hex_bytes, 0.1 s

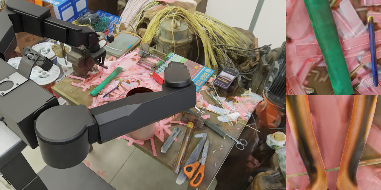R 140 886 825, -1 100 1, -98 -2 22, 58. L -206 774 939, 17 98 13, 61 0 -79, 24. Camera 930, 0 73 68, 100 0 0

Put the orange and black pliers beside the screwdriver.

8048058388008008006A9800800800800800800BF7
